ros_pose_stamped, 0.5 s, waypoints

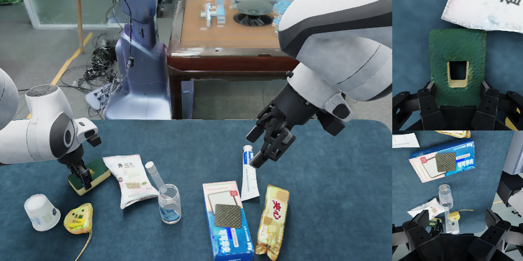R 436 -137 295, -12 54 -84, -98 8 19, 85. L 579 332 25, 0 -1 -100, -70 -71 1, 58. Camera 9 -23 747, 73 0 -68, 0 -100 -1
right_pose: {position: {x: 0.4360, y: -0.1371, z: 0.2946}, orientation: {x: -0.628, y: 0.723, z: 0.252, w: 0.137}}
right_gripper: {position: 0.0849}
left_pose: {position: {x: 0.5787, y: 0.3316, z: 0.0248}, orientation: {x: 0.925, y: -0.380, z: -0.001, w: 0.003}}
left_gripper: {position: 0.0581}

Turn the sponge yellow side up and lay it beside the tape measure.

right_pose: {position: {x: 0.5407, y: -0.0385, z: 0.2795}, orientation: {x: -0.501, y: 0.685, z: 0.461, w: 0.259}}
left_pose: {position: {x: 0.5833, y: 0.2977, z: 0.1211}, orientation: {x: 0.895, y: -0.397, z: 0.099, w: 0.176}}
left_gripper: {position: 0.0180}
